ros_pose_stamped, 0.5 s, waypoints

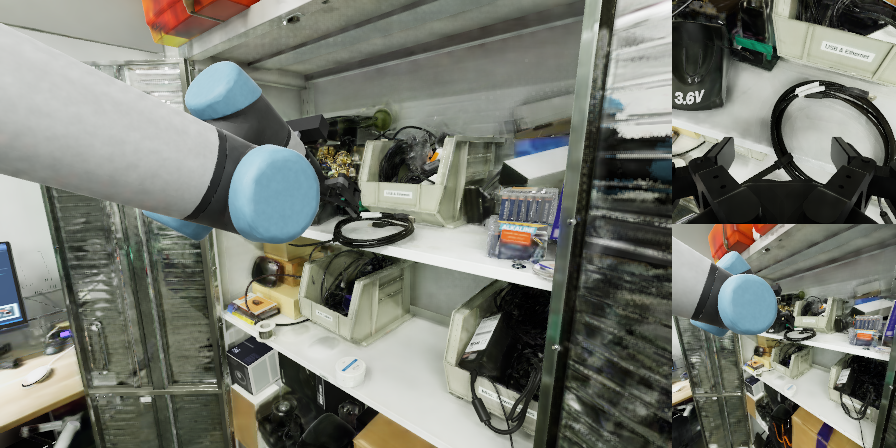R 716 64 368, 79 8 -61, 17 -98 9, 85. Camera 254 -301 473, 77 60 -21, 60 -80 -3
pose: {position: {x: 0.7163, y: 0.0642, z: 0.3675}, orientation: {x: 0.892, y: 0.098, z: 0.441, w: 0.003}}
gripper: {position: 0.0849}

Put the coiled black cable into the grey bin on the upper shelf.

pose: {position: {x: 0.7216, y: 0.0697, z: 0.3648}, orientation: {x: 0.889, y: 0.106, z: 0.445, w: 0.002}}
